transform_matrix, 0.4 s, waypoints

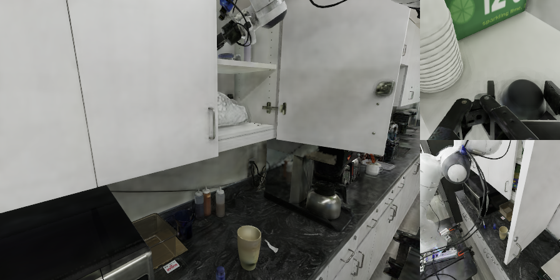R 836 17 828, 50 68 -54, 81 -59 -1, 62. Camera 147 513 685, 77 -59 -23, -61 -79 -2
matrix: 0.324 0.806 0.495 0.836 0.430 -0.592 0.682 0.017 0.843 -0.008 -0.538 0.828; gripper: 0.062

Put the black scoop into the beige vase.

matrix: 0.317 0.801 0.508 0.844 0.426 -0.599 0.678 0.016 0.847 0.001 -0.531 0.825; gripper: 0.021
